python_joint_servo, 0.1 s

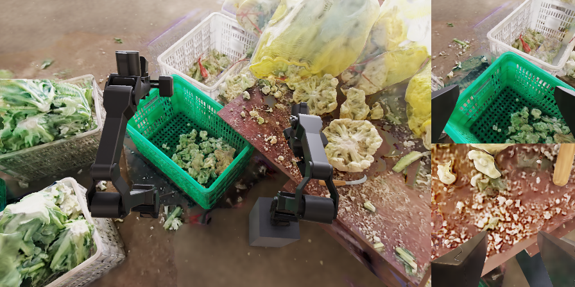R joints -5 73 49 -64 18 68, 194 -302 86, 0 -31 -95, -96 -28 9, 43. L joints 1 70 73 -44 -1 1, 353 240 280, 77 3 -64, 2 -100 -3, 86. Camera -196 -13 931, 46 3 -89, 6 -100 0
right.servo_j([-0.089, 1.280, 0.855, -1.112, 0.317, 1.180])
right.gripper.move(0.043)
left.servo_j([0.019, 1.215, 1.280, -0.760, -0.021, 0.016])
left.gripper.move(0.086)

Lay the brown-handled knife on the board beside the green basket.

right.servo_j([-0.340, 1.152, 0.804, -1.084, 0.355, 1.051])
right.gripper.move(0.044)
